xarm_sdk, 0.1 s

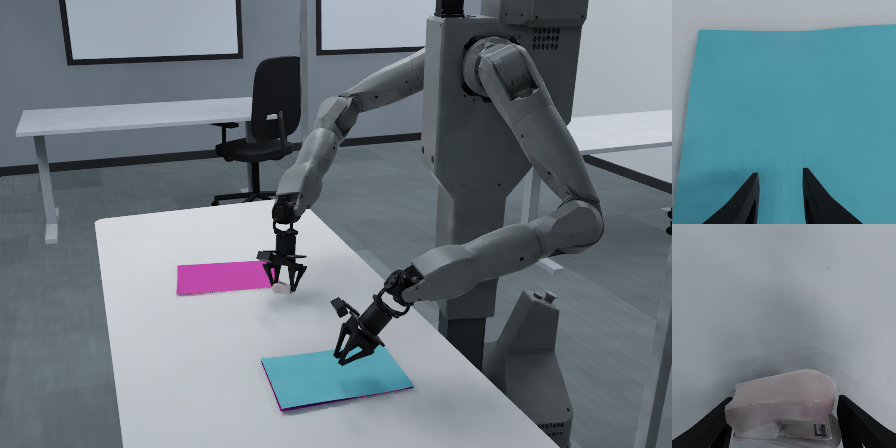R 570 137 41, 8 30 -95, 78 -62 -13, 63. L 459 564 59, 68 14 -72, 19 -98 0, 27. Base. Camera 621 1898 869, -11 -93 -34, -99 11 0
right.set_servo_cartesian([570.5, 137.0, 40.9, -172.3, -16.6, 49.4])
right.set_gripper_position(596)
left.set_servo_cartesian([458.7, 563.8, 59.0, -179.6, -43.8, 10.8])
left.set_gripper_position(252)
base.move(0.0, 0.0, 0.0)

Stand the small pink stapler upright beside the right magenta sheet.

right.set_servo_cartesian([572.7, 140.1, 53.3, -170.9, -23.2, 54.6])
right.set_gripper_position(526)
left.set_servo_cartesian([458.6, 563.9, 58.9, -179.6, -43.7, 10.8])
left.set_gripper_position(263)
